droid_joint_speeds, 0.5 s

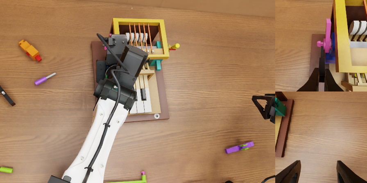R joints -31 74 72 -63 -29 -29, 295 -332 252, 59 21 -78, 15 -98 -16, 50. L joints -24 97 71 -24 -19 -21, 435 113 175, 69 5 -72, 6 -100 -1, 8. Camera 140 206 860, 27 -23 -93, -6 -97 23

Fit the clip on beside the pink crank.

[0.00, 0.00, 0.00, 0.01, -0.01, 0.00, 0.47, 0.03, 0.04, 0.02, 0.03, 0.02, 0.03, 1.00]
